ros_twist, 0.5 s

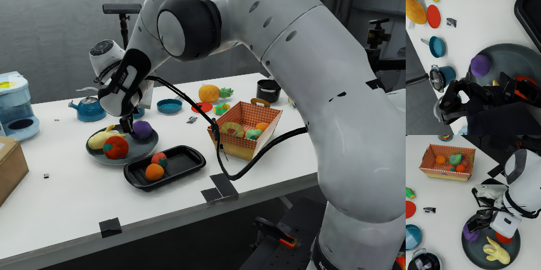R 777 -173 84, 22 -38 -90, -57 70 -43, 88. Camera -34 416 602, 56 -66 -50, -77 -64 0

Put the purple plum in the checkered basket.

twist: {linear: {x: 0.001, y: -0.002, z: 0.000}, angular: {x: 0.00, y: -0.01, z: 0.00}}
gripper: {position: 0.088}
